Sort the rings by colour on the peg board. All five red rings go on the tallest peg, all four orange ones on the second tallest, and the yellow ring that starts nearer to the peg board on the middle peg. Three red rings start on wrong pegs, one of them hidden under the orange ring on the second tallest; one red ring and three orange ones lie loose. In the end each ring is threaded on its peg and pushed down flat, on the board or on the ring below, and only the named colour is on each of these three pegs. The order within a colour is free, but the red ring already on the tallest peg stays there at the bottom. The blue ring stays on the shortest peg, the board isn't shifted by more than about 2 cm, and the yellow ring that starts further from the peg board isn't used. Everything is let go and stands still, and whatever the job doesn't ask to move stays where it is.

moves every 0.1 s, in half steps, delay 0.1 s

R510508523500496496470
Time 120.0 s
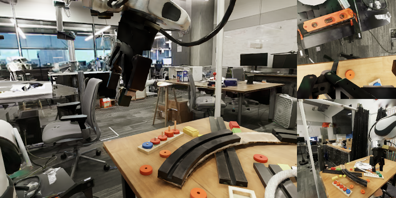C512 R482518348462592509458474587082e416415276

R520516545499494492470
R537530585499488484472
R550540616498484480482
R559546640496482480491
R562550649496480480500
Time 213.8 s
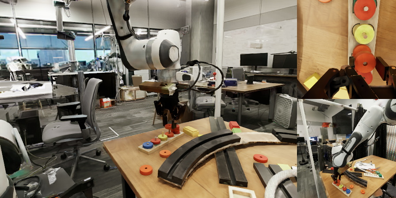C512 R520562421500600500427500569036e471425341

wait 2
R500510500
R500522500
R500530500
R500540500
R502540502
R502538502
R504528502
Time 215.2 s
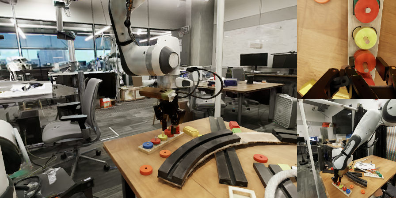C512 R519567420499600500427500569036e473427342

R499472492498500500522
R497454492498500500515
R497432488496500502506
R495416482
R489422467496482502500
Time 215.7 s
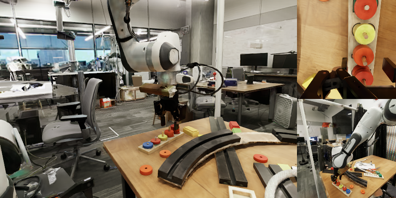C512 R520562421500600500427500569057e471425341

R482434453496464502500
R477458438498444504500
R474476424496430504500
R473488416498422504500
R475492416498420504500
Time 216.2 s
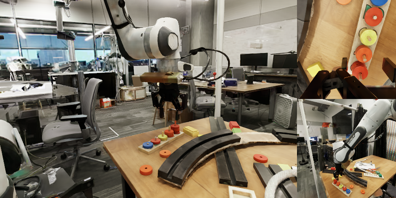C512 R519553416501600499412501548057e467419334

R475492420500418504500
R476492424502418504500
R476492426504418504500
R474492428504418504500
R474492430506418504500
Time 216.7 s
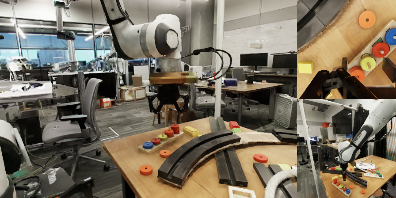C512 R517553403500600497400500500057e465416328

R474494430506420504500
R474510432506436502500
R474524432506452502500
R478542448506470502500
R481556463506482504500
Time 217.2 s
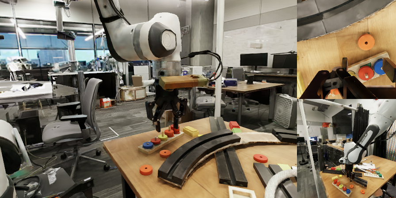C512 R515556392501600498408500461057e462413323

R486542479504490502500
R493528491504494502500
R498514496504496502500
R502506496
R502502496
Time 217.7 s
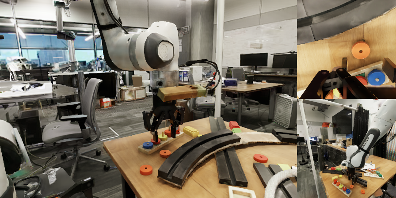C512 R513561389500600499410500457057e464414324

R502502496
R500502496
R498502496
R496502498
R496500500
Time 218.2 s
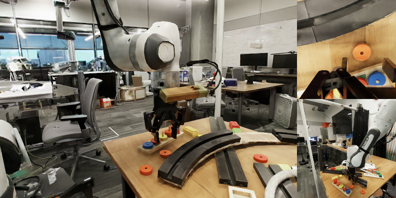C512 R513562388500600500411500455057e464414323

R496500502
hold
hold
hold
hold
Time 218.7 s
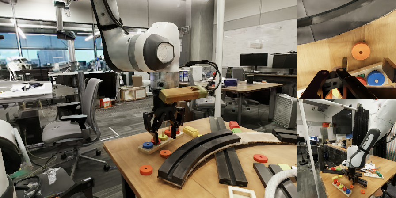C512 R513562389500600500411500455057e464414324

R500516500
R500534500
R500548500
R502560500
R504556500
R508550499
R508536499
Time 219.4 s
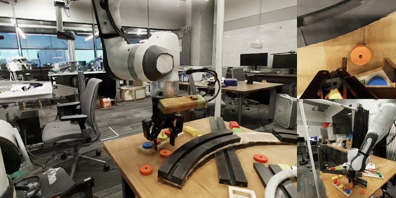C512 R512569388499600501410500456057e468417327

R510526503
R510516505
R510510505
R511506507
R511506507
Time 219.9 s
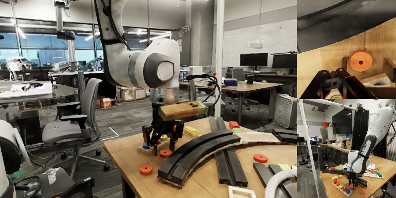C512 R512572388498600502410499455057e471418328

R511506507
R510506505
R506506505
R504504504
R502502502
R500500500
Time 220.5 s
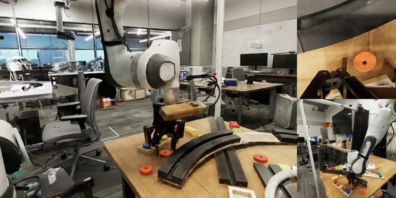C512 R513573389500600501411500455057e471419329

hold
hold
hold
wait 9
R500498498500500500460
R500498500500500500460
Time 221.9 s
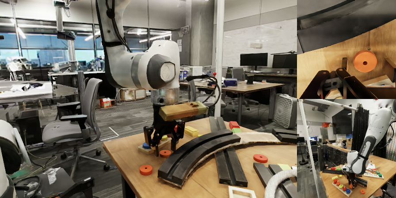C512 R513573389500600500410500456056e472419330

R500498500500500500460
R500498500500500500460
R500498500500500500463
R500498500500500500463
R500498500500500500463
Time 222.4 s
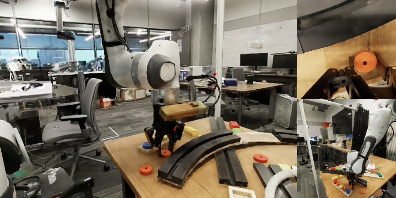C512 R513573389500600500410500456037e471419329

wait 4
R498492498
R496484496498500502490
R496468496
R496456498
R498438500
R496424500
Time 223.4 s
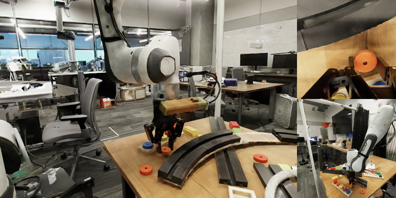C512 R513569388500600498411499455037e469417327

R498416506502506502490
R499414512502510502490
R502428526504532502490
R503444540504552502490
R506468554504568502490
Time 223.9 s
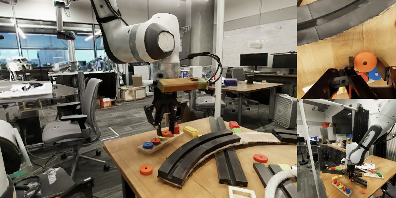C512 R514555390501600498407500464037e460412321

R505486566504574504490
R506500572502576504490
R510510575502578504490
R514516577502578504490
R518520577500578504490
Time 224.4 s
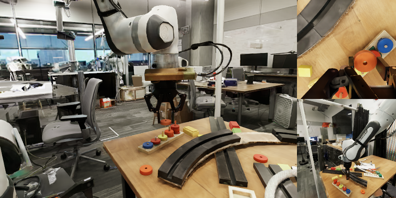C512 R514549399501600500400501509037e460413322

R522522574500578504490
R524522574500578502490
R524526574498574502490
R524528574498572502490
R524540568498550500490
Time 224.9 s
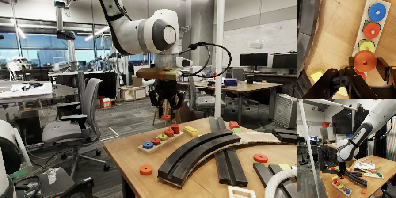C512 R516549411500600501417499555037e464416329

R523554560498530500490
R517564543498514500490
R516570527498506500490
R516556519
R513542517
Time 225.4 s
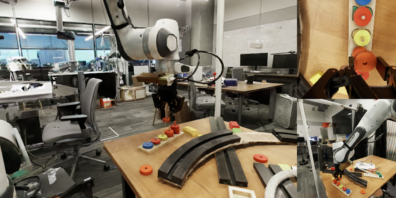C512 R518555418499600500427500568037e468420335

R513528517
R511522517
R511520515
R509522513
R507520511
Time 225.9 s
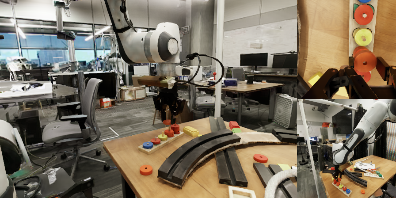C512 R519557419499600500427500569037e469422337

R505516510
R504510506
R504502504
hold
R500496498
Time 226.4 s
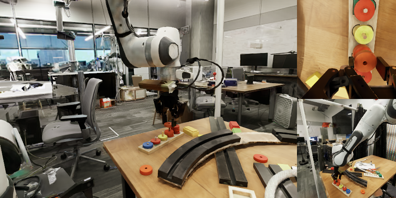C512 R520560420500600500427500569037e470423339

R498496498
R498496496
R498496496
R498496496
R498496496
R498496496
R498496496
R498496496
R498496496
R498498496
R496498496
R496500494
R496500494
R496500494
R498500496
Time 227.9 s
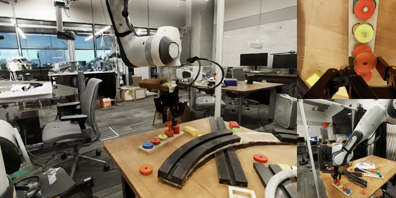C512 R520559420500600501427500569037e470423339

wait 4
R498504500
R498508500
R498510500
R498512502
R500510504
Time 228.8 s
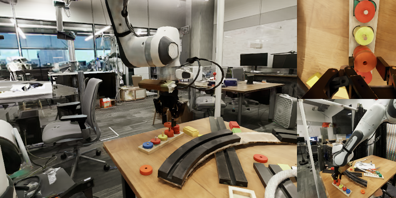C512 R519560419500600500427500569037e470423339

R500510506
R503510508
R503510510
R505510510
R505510512
R505510512
R505510514
R505510514
R507512513
R507512515
R507512515
R507512513
R507514513
R507514513
R507514513
R507510513
R505508512
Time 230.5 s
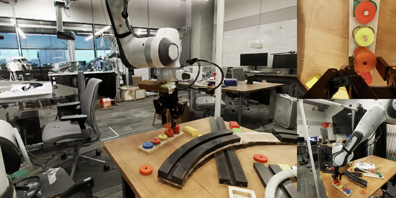C512 R519561420500600500427500569037e471424339

R503508508
R502508506
R502508504
hold
R502496500
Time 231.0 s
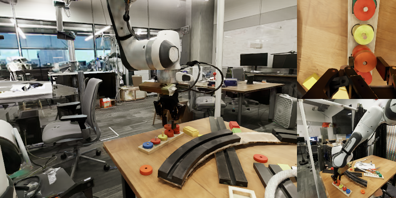C512 R519562421500600500427500569037e471425341

R502492500
R500492498
R500492496
R500494496
R500494496
R500494496
R498494496
R498496496
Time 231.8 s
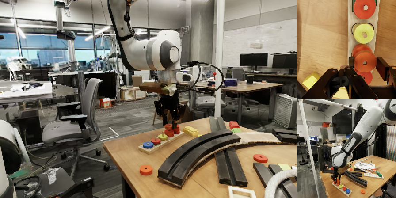C512 R520562421500600501427500569037e472425341

R498496494
R496498494
R496500494
R496502494
R496502494
R498502494
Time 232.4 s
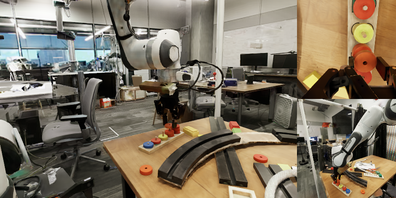C512 R520562422500600501427500569037e471425341

R498500496
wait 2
R502510502
R504520506502500500490
R504526506
R505532508
R507530509
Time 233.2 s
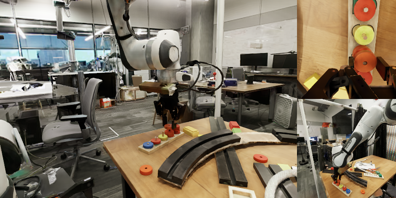C512 R520562420500600500427500569037e471425340

R507528511
R507522513
R507518513
R502506506500500500515
R496496496498500502515
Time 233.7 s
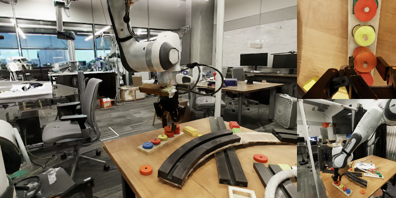C512 R519564420500600500427500569037e472425341

R496478496498500502515
R498460496498500502509
R493436487498502502500
R488420477498506502500
R471432440498520502500
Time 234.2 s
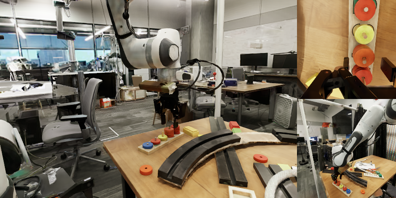C512 R520560420500600499428501569052e470423339

R454450403500536504500
R437474367500550504500
R427486347502558504500
R425488344504562502500
R423488344506564500500
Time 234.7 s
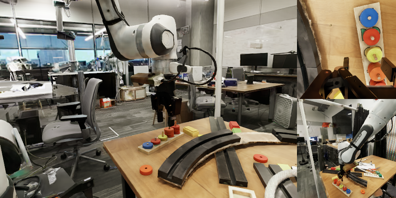C512 R513554402499600497446503584052e461415327

R425486345508564499500
R428484349510564497500
R437498367510552497500
R446514384508542497500
R464536423508528497500
